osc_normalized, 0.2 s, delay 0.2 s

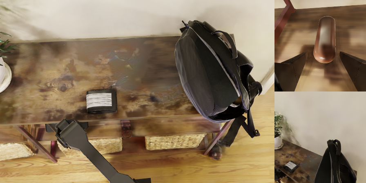R 430 269 23, 71 10 -69, 3 -99 -11, 73. Camera -124 -3 1530, 40 -4 -92, -10 -100 0

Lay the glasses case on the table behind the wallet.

[0.006, 0.004, 0.005, -0.008, 0.013, -0.013, -0.41]
